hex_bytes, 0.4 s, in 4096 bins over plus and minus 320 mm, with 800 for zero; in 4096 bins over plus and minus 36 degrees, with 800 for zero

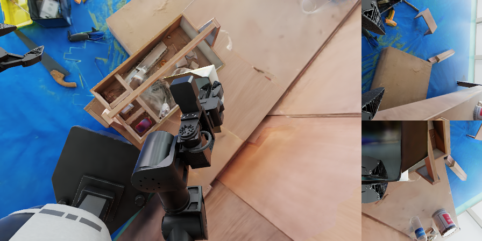R 207 561 103, 40 65 65, 79 -60 11, 4. L -351 724 268, 47 59 66, 81 0 -58, 92. Camera 859, 19 98 -1, 98 -19 0

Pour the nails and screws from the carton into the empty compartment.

54980494DB264E1A74FED800800800800800800000
